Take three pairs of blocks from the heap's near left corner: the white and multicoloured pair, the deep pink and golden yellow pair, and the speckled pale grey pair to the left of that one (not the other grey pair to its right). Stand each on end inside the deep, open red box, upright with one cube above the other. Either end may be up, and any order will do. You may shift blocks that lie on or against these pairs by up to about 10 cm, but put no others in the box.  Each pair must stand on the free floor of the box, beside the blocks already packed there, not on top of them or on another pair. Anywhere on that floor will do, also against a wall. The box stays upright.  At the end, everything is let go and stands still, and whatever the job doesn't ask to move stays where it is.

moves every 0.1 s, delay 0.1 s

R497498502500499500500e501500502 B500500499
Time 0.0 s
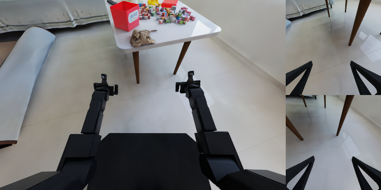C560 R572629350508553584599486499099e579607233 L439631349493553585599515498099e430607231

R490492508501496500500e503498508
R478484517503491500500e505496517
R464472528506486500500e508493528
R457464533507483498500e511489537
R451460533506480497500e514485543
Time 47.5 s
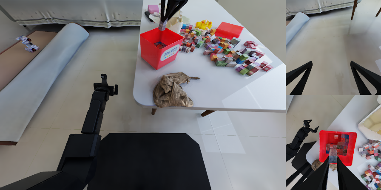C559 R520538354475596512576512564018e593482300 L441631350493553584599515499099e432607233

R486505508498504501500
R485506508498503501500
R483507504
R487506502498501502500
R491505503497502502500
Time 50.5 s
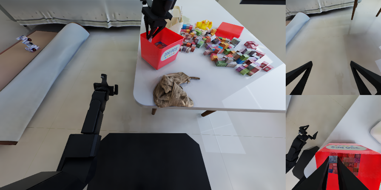C559 R509558360474596513581514557019e582494309 L441631350493553584599515499099e432607233

R500522494
R500514494
R501513494
R501513494
R501514494
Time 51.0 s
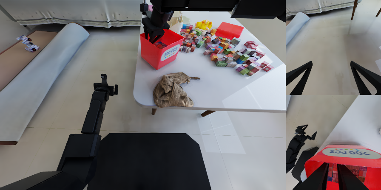C559 R508565360473596512581515557019e582499310 L441631350493553584599515499099e432607233

R501512494
R500511494
R500509495
R500509494
R500510495
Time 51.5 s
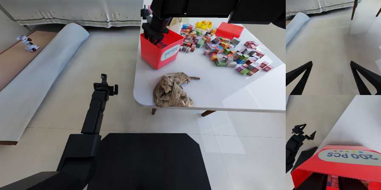C559 R508569360473596512581515557019e582501311 L441631350493553584599515499099e432607233

R500508495500499500514
R500506494499499499507
R500503494
R500502495
R500502495
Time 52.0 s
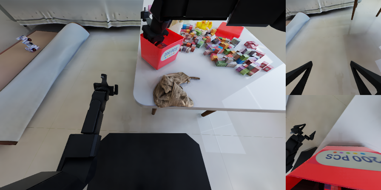C559 R508571360473596512581515557026e582503311 L441631350493553584599515499099e432607233

R500502495
R499501495
R499500497
hold
hold
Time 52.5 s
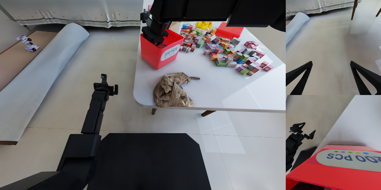C559 R508571359474596511581515557026e582502311 L441631350493553584599515499099e432607233

hold
R501492499
R501483499
R507461500
R514443501
R519435503504498502500
R520439501504495502500
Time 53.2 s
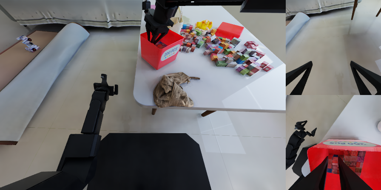C559 R513558357476597510580514559026e586495308 L441631350493553584599515499099e432607233

R521461499502489499513
R520478499503484498513
R521490505507486499508
R522494508511488501500e519492488
R522495506512488501500e519492487
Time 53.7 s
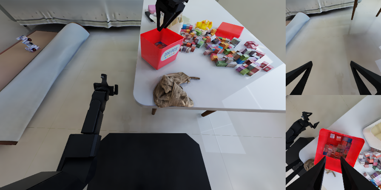C559 R521545355474596510562508578038e595488302 L441631350493553584599515499099e432607233

R522495502512487498500
R516496500511486500500
R517499500511486499500
R519499500512486498500
R519499500512487498500
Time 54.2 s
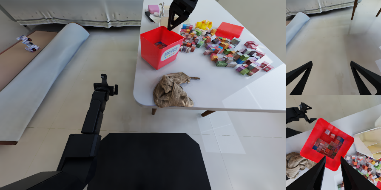C559 R530545357471593524538489592038e604487297 L441631350493553584599515499099e432607233

R518498500511487497500
R518497500511486497500
R518496500512487496500
R519495501512488496500
R517494500512487496500
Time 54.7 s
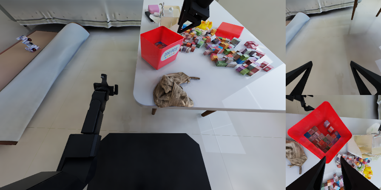C559 R539546356470589535512468594038e611489292 L441631350493553584599515499099e432607233

R518495500512487495500
R517494500512487495500
R517494500511487494500
R518495499510487493500
R518495500511487493500
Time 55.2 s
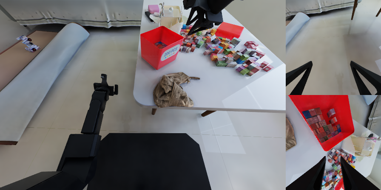C559 R548547356471585544482450585038e618490287 L441631350493553584599515499099e432607233

R519495500510487493500
R519497499509488492500
R519499499508488491500
R519501497507487491500
R520501498506487491500
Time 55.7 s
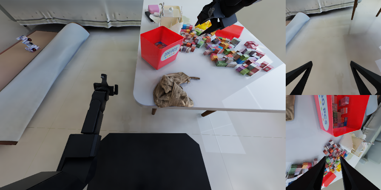C559 R559548356474582550453443568038e623491282 L441631350493553584599515499099e432607233

R521502497504487490500
R521503498503488488500
R522503498502488488500
R523504498499488487500
R525505498498489487500
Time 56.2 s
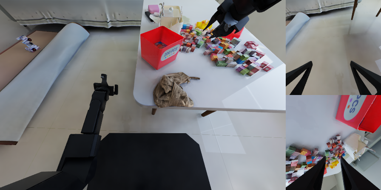C559 R570551355479585548427454550038e626491278 L441631350493553584599515499099e432607233

R524505499497488487500
R523506497495488487500
R523506499495489487500
R522505501494488487500
R521505503493488487500
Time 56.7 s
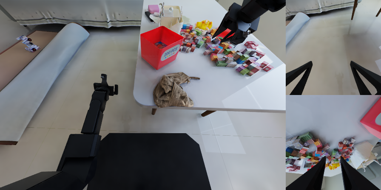C559 R582556353489593535408477533038e624485277 L441631350493553584599515499099e432607233

R524505506494490488500e496501505
R525508507494492489500e500509506
R517514505493494494500
R517514503494497494500
R513512505498500496500
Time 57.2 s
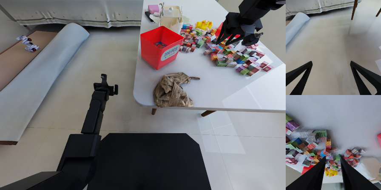C559 R590560352500598521401497514038e622484279 L441631350493553584599515499099e432607233

R505510506e506519505
R503511505e508523504
R499511502500502503500
R505506503
R503504504
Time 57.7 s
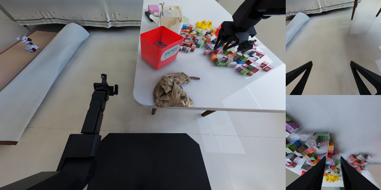C559 R591566352503598520401500513038e623490281 L441631350493553584599515499099e432607233

R503507503e506515501
R503507503e506516500
R502505501
R504500502
R504497503
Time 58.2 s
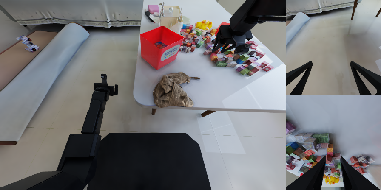C559 R591569353503598520401500513038e624494282 L441631350493553584599515499099e432607233

R504497503
R504497503
R504497504
R503499503
R503499502
R503500501
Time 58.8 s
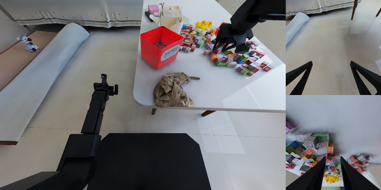C559 R591568353503598521401500513038e624494282 L441631350493553584599515499099e432607233

R503501501
R502501501
hold
hold
hold
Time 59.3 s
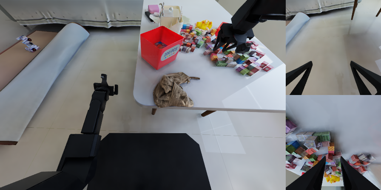C559 R592568353503598521401500514038e625494281 L441631350493553584599515499099e432607233

hold
R502508500500498500500
R504514499500496500500
R506517498499497500500
R506514498
R504508499
R503508498
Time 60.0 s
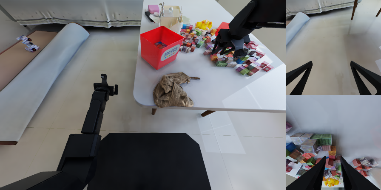C559 R593573353501598521401499510038e626497282 L441631350493553584599515499099e432607233

R502508499e503509500
R502510499e503511501
R499508498
R500504500
R500503501
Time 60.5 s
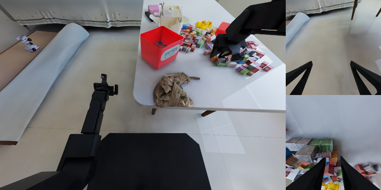C559 R593577353502598520400500510038e626500282 L441631350493553584599515499099e432607233

R500504500
R500503500
R500501501500499500474
R500501501500499500474
R500500500500500500486
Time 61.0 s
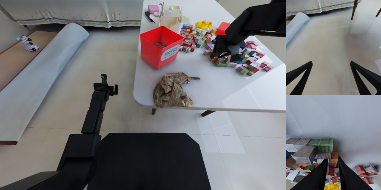C559 R593578353502598521400500509023e626501282 L441631350493553584599515499099e432607233

R500501499500500500494
R500501499500499500494
R500501499500500500494
R500500499500500500504
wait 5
R499494502
R498488504499500500500
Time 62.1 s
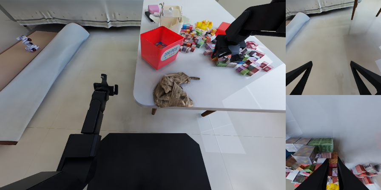C559 R594578353502598521400500509019e626500282 L441631350493553584599515499099e432607233

R498479503495500500500
R499471505492500500500
R498470507490502502500
R497477504487504504500
R497486502488508507500
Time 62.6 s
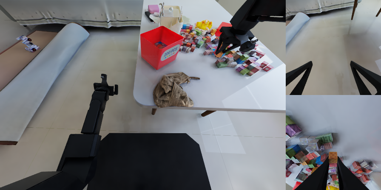C559 R593570351499600503401498510019e624496283 L441631350493553584599515499099e432607233

R497490502492513509500
R495491501495515510500
R492493501496515511500
R493497499495515512500e500499500
R496500497494515512500e501499499
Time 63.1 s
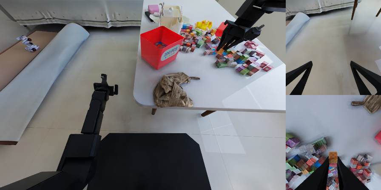C559 R589566349479597490407483533019e623496284 L441631350493553584599515499099e432607233

R501498497495516509500
R499496498496516510500
R496496498496515512500
R495499498495516512500
R496499498495516511500
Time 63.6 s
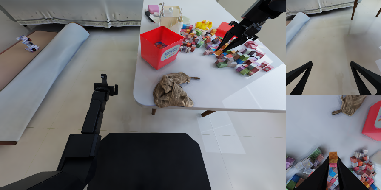C559 R587566346458590489424472559019e625498282 L441631350493553584599515499099e432607233

R496497498496515512500
R496497498496515512500
R497498497495516512500e510508490
R497498497495516512500e510508489
R499498498496516510500
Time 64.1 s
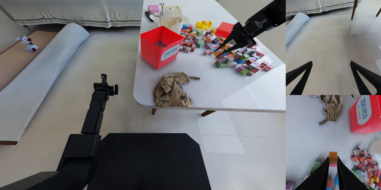C559 R583566343438579496450465579019e630503278 L441631350493553584599515499099e432607233

R497498498496516512500
R497498497495515512500
R497498497495515512500
R498498498495515512500
R499499496495515511500
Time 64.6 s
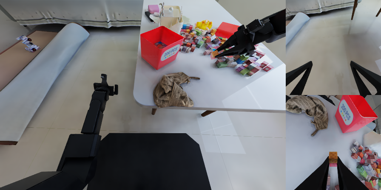C559 R580565341424565508481466592019e636509271 L441631350493553584599515499099e432607233

R498500496495516511500
R496500494495515511500
R493502490495512511500
R490504489495512511500
R489507488494512511500
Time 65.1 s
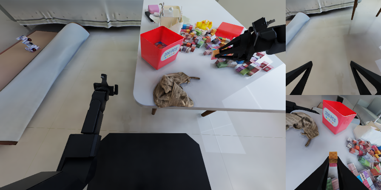C559 R580564341418549529517473595019e641514262 L441631350493553584599515499099e432607233

R488510484493511511500
R487510485493512511500
R486513483494511511500
R485516482493511512500
R484518482493511512500
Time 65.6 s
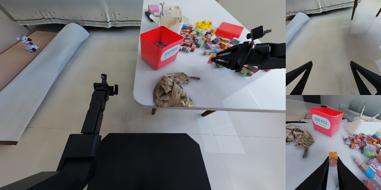C559 R578568338420536548546487588019e644516254 L441631350493553584599515499099e432607233

R485517483494509510500
R486512485495505508500
R489508490497501504500
R493505494
R495504496499499502525
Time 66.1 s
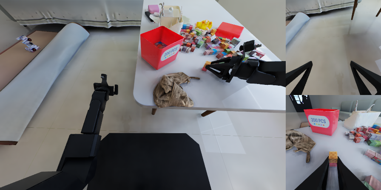C559 R575574334423530556558498581019e645518252 L441631350493553584599515499099e432607233

R495503496499499501525
R495503497499499501516
R495501497
R495502497
R496502498
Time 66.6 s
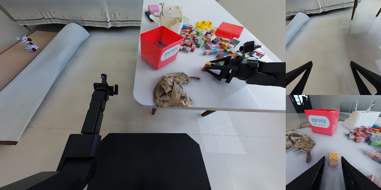C559 R574574334423529556559499581042e645519252 L441631350493553584599515499099e432607233

R496502498
R497500499495500494500
R497499499490500487500
R495489501491499486500
R495485504492498486500
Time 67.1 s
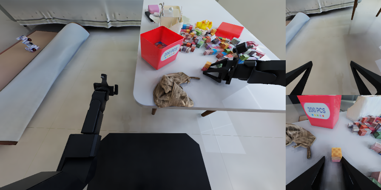C559 R574578332428546551559502581043e645518252 L441631350493553584599515499099e432607233

R496487504492499486500
R494487505493499486500
R491487503492498486500
R491488503491498487500
R492489504491498487500
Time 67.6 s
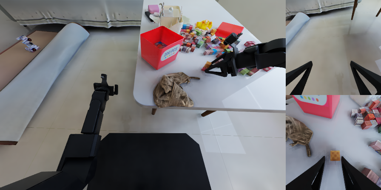C559 R576577332446575539560501580043e643514255 L441631350493553584599515499099e432607233

R494490504491498486500
R493490505492498485500
R494490505492498485500
R493490504491498486500
R496490506491499486500
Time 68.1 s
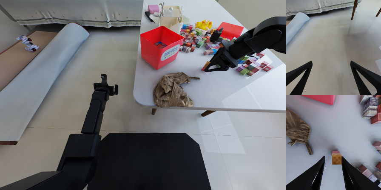C559 R575575332470593520558501581043e639510265 L441631350493553584599515499099e432607233

R497490507491500485500
R500491509491501485500
R500492510496501492500
R500494511e493489507
R504495508e498491501
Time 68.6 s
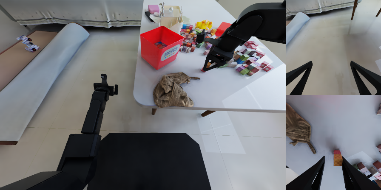C559 R572574331491599505556501583043e632507276 L441631350493553584599515499099e432607233

R505493507
R503493507
R503494507
R502495506
R502496504
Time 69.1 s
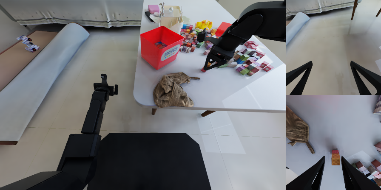C559 R574574332492599506558500582043e632505276 L441631350493553584599515499099e432607233

R500498502
hold
hold
hold
R500500501500498500489
R500500502500496500489
